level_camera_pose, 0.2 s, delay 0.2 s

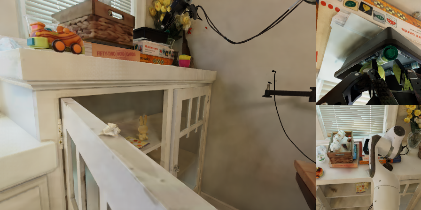R 7 -215 924, -54 81 21, -23 9 -97, 31. Camera -33, 1 19 98, 100 -5 0
R502446481446581521477509403031

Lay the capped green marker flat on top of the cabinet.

R498451482442579519479509403031
